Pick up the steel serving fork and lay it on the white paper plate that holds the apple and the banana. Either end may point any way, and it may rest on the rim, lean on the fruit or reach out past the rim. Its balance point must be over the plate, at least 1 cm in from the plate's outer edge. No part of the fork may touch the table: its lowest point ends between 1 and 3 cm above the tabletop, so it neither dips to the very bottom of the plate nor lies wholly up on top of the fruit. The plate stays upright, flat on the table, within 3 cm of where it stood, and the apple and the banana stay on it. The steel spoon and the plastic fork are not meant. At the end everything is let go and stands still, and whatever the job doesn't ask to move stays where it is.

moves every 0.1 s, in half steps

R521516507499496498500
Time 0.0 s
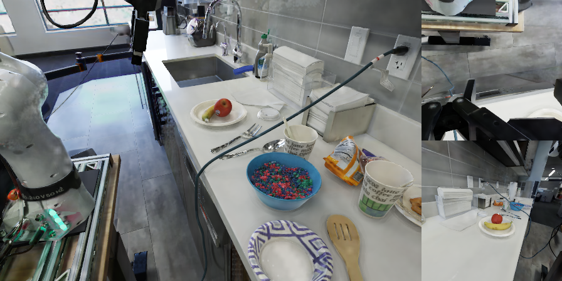C534 R454538399465593512478480596088e366471352

R541530514498494494500
R577560526495486491500
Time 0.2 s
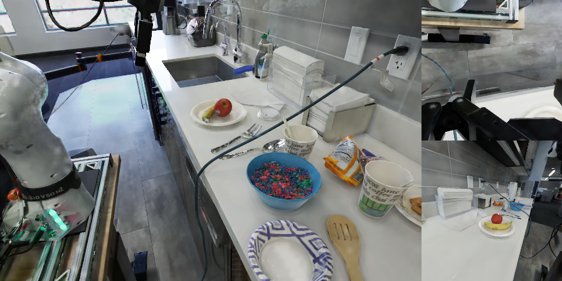C534 R457540400467594512477480595088e368470353

R603584534493482488500
R618606537490478487500
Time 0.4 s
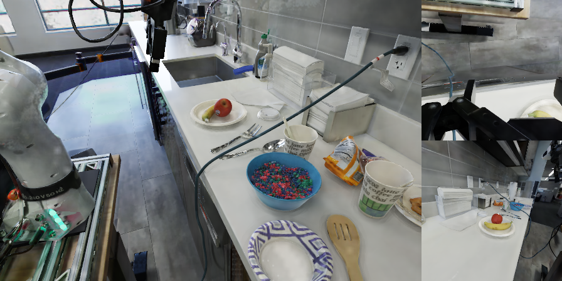C534 R465546403470595510473482595088e373468355

R625618539489476486500
R625624539489474486500
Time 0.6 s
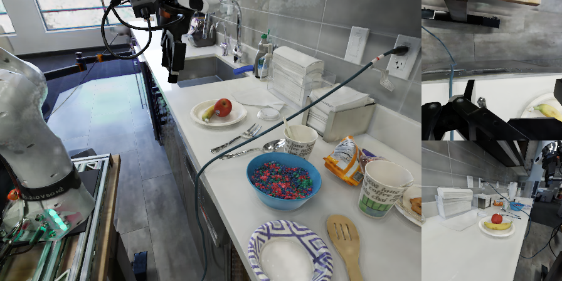C534 R473555405474596506468485594088e382465358

R623624541489474486500
R622624542490474485500
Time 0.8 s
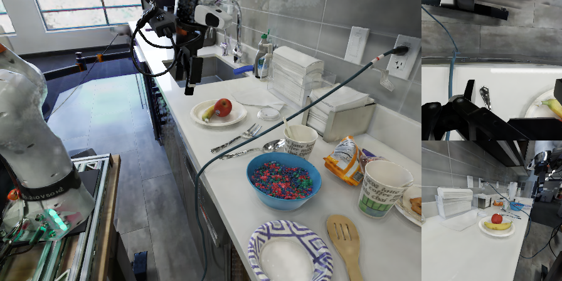C534 R480563407477597503464488592088e388463361

R622624542490474485500
R618626540493474485500
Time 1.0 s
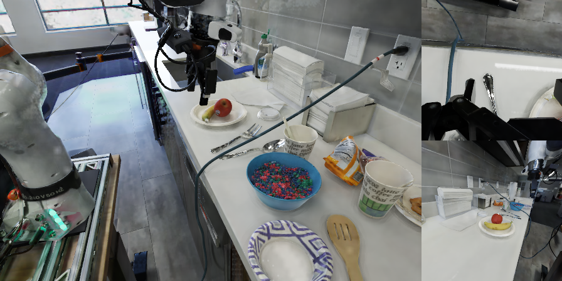C534 R490575411482598499457493590088e400463366

R615630540493474485500
R608632537495476487500
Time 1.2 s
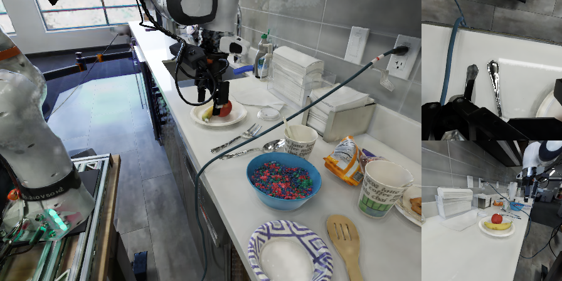C534 R497585413486599497451496587088e410464370

R602632537495478487500
R585610530495486491500
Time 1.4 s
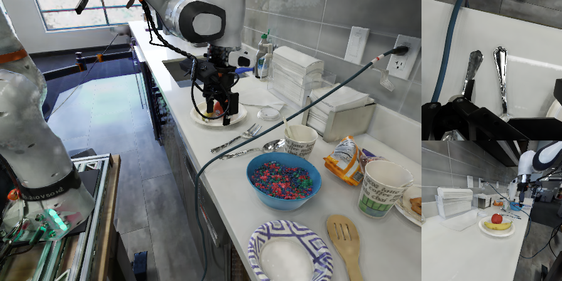C534 R502592415489599496448498585088e417465372

R568588525498490494500
R548550519499494498500
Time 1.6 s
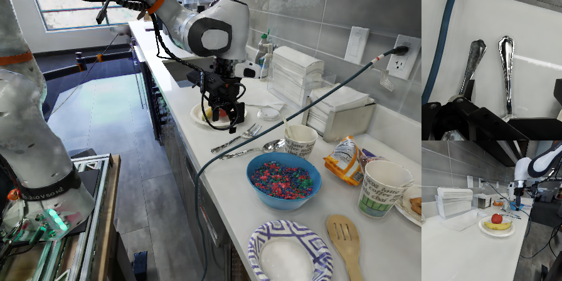C534 R507602417490599495446499584088e426468376

R533520513
R523500507
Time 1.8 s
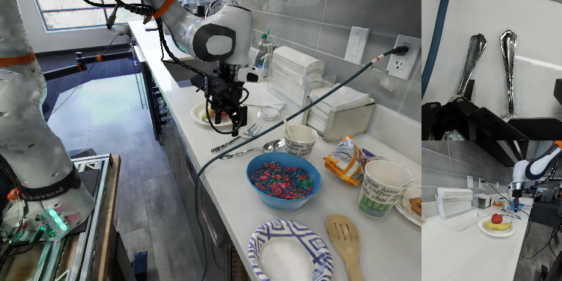C534 R509604418490599495446499584088e429470377

R518492504
R511492501
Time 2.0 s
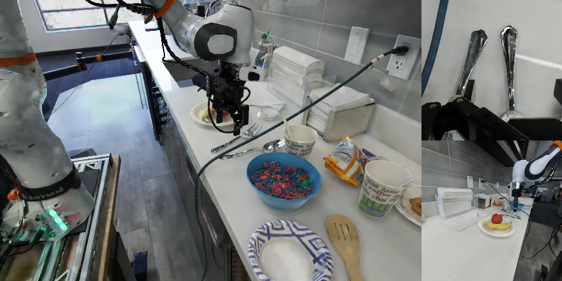C534 R510604418491599495445499584088e429470377

R507496499
hold
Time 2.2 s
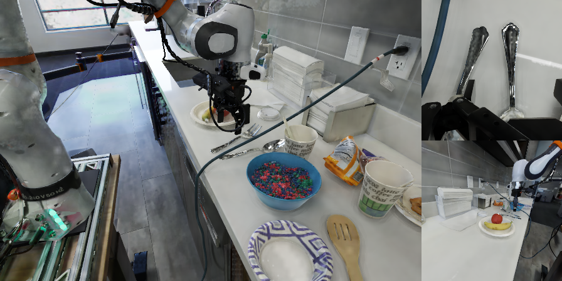C534 R511603418492599495445500583088e429470377

hold
hold
